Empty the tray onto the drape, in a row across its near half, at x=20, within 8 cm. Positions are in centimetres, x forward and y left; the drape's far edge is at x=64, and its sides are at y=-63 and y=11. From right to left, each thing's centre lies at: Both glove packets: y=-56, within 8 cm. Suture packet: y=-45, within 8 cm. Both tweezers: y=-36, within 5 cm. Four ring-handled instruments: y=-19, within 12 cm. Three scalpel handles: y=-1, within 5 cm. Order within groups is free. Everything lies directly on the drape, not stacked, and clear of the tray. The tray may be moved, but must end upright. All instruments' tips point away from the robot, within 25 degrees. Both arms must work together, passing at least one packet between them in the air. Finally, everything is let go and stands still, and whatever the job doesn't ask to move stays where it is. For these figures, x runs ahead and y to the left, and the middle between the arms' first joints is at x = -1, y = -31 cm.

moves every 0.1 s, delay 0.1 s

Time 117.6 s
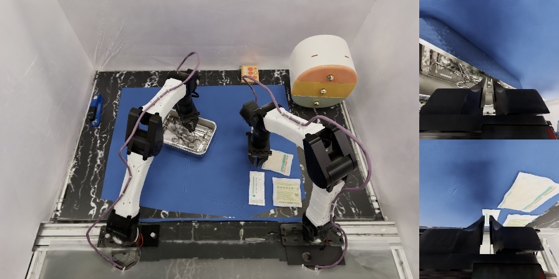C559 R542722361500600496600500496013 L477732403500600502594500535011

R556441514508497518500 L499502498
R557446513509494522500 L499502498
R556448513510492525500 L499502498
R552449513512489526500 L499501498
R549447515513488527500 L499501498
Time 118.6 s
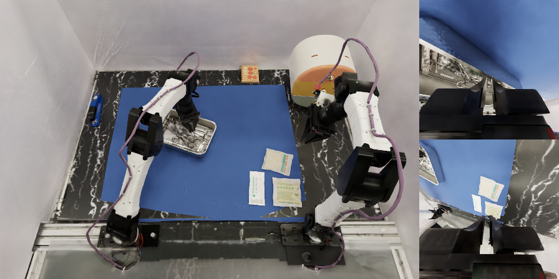C559 R576696367464592513593536499013 L477732403499600502594500535011

R495495504502496504500 L499501498
R497495505502497503500 L499501498
R498495505503498502500 L499501498
R499496503 L499501498
R500498501 L499501498
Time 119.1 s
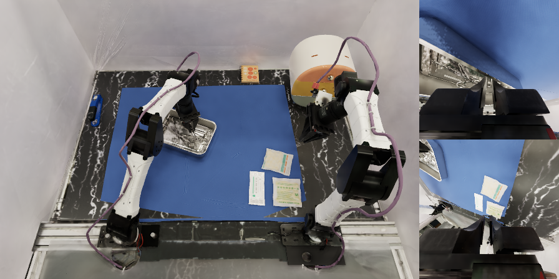C559 R575695368460591513592540503013 L477732403499600502594500535011

L499501498
L499501498
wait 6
L500497499
L500494499
L499485499
L500476500
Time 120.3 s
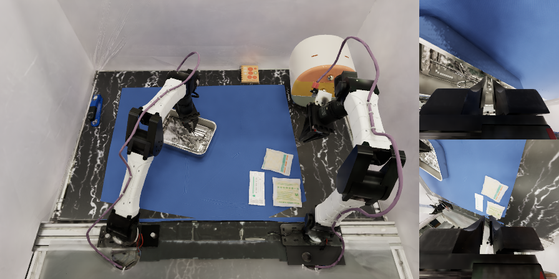C559 R575695368460591513591540504013 L477732402499600500594501535011

L501467503503500499490
L502458507509500497490
L503451509513500495490
L504444511516500494490
L504441512517500493490
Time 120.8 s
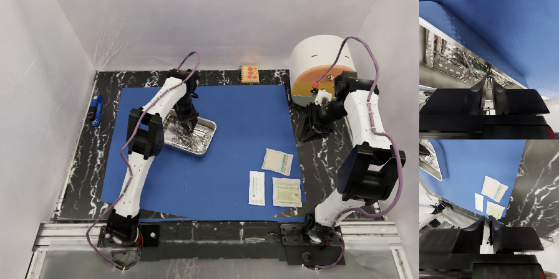C559 R575695368460591513591540504013 L476728399497600496594504535011

L505444514516500494490
L504456513513500495490
L504467512510500496490
L504470512510500496490
L505471514511500496490
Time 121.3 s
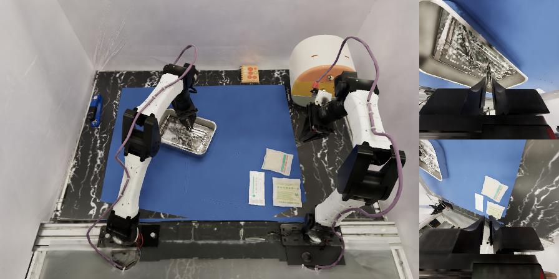C559 R575695368460591513591540504013 L476721399499600500594501535011

L505472514511500496490
L505472514511500496490
L505473514510500496490
L504475512509500497490
L503482508507500497490
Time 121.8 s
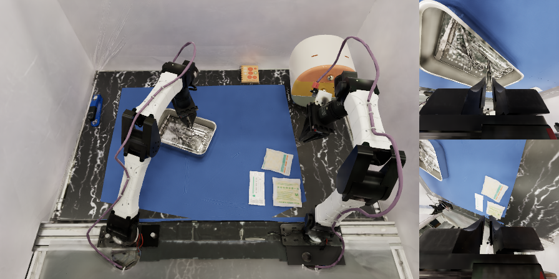C559 R575694368460591513591540504013 L477716402502600507594496535011

L501492502503500499490
L500502499
L499509498
L499511498
L499511498
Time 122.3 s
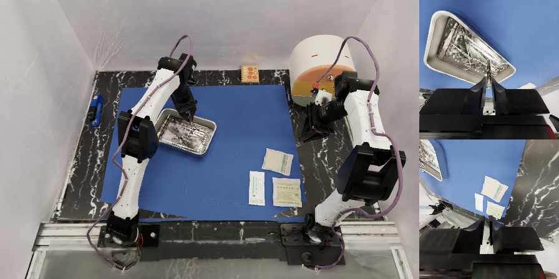C559 R575694368460591513592540504013 L477712403503599511594493535011

L500509499
L500507500
L500506500
L500506500
L500506500
L500506499
L500505499
L500505499
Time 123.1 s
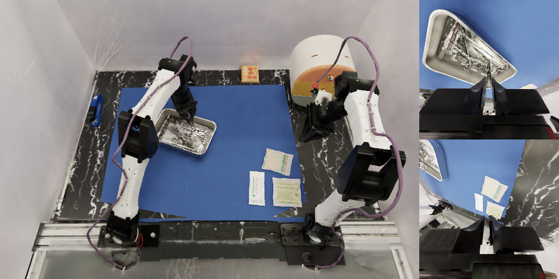C559 R575694368460591513592540504013 L477713402503599510594494535011

L500503500
hold
hold
hold
hold
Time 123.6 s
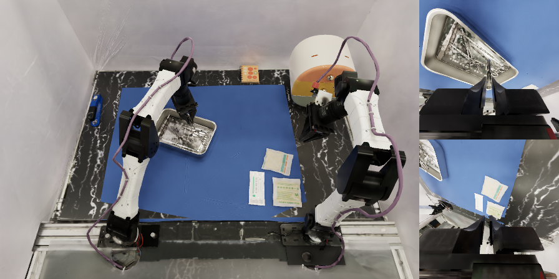C559 R575694368460591513592540504013 L477714402503600509594494535011

hold
L509494481499505500490
L519489463498510501490
L530487440497515502490
L542476430501520501490
L547471426503522499490
L546474427503522498490
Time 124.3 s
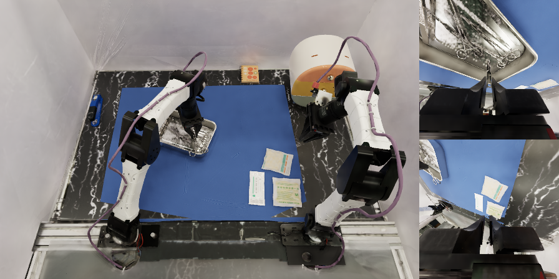C559 R575694368460591513592540504013 L485716380498600499598502520011

L539485433502520499490
L534496437500518500490
L522510458501511500490
L514519477502505498490
L506527494503500497490
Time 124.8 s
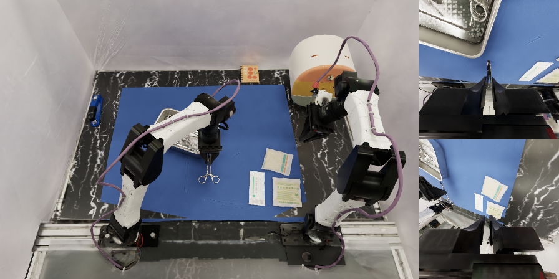C559 R575694368460591513592540504013 L497719356495600497600505495011

L504530503504498496490
L505525506505498496490
L506520507505498496490
L506513506504498497490
L504510504503498497490
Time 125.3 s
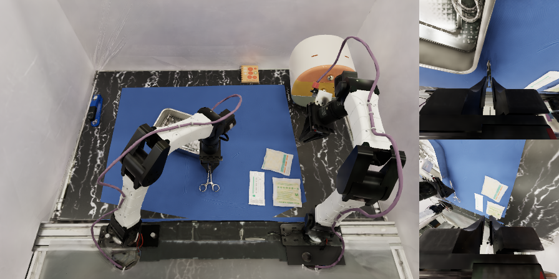C559 R575694368460591513592540504013 L497730356497600499600503496011

L503508503
L501507501
L501503501500499500514
L500502500500499500512
L499501499500499501511
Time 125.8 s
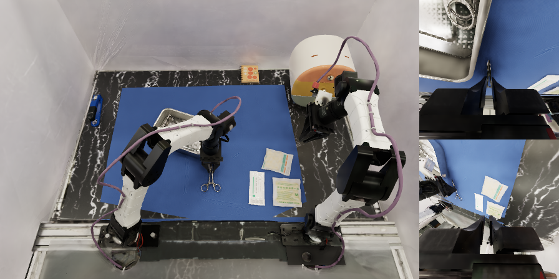C559 R575694368460591513592540504013 L498732357499600501600501496021

hold
hold
hold
hold
hold
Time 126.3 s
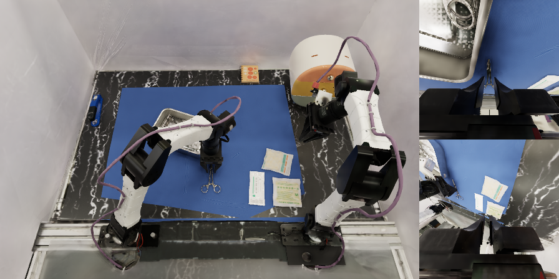C559 R575694368460591513592540504013 L498732357499600501600501497022

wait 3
L499494499
L499488500
L500469500
L500449501
L493442515502497499500
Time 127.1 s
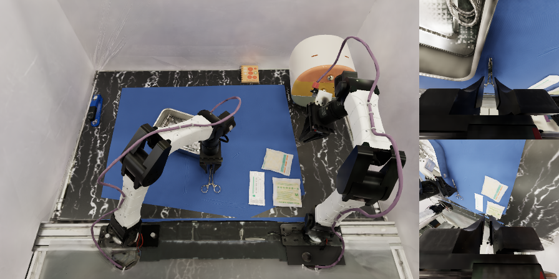C559 R575694368460591513592540504013 L497729356497600499600503497022

L483443527503494498500
L462458543503490498500
L448469556503487498500
L443477564504487498500
L445483567504489498500
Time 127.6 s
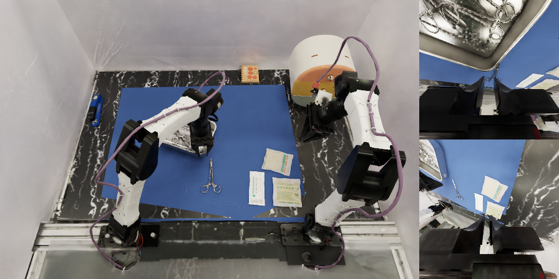C559 R575694368460591513592540504013 L485716374500600502599500515022

L448490566503490499500
L449495563502491499500
L450497560502491500500
L451497557502491499500
L467507537498495501500
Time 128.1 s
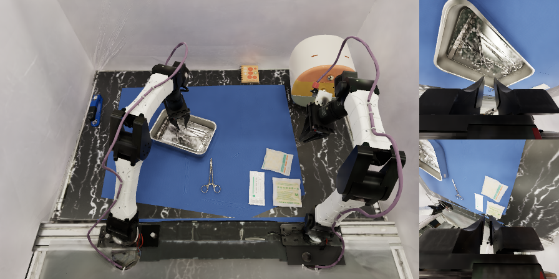C559 R575694368460591513592540504013 L466716402501600507594497534022

L481518517493500502500
L494522499492503502500
L501519494494505501500
L503507495498504500500
L503499498500504500500
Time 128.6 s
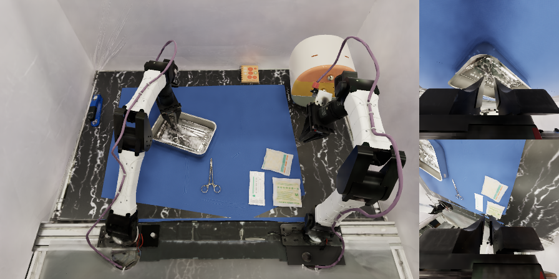C559 R575694368460591513592540504013 L459726407498600498592502539022

L504496500501504499500
L504494502502504499500
L504494502503504499500
L504494503503504499500
L504495502502503499500
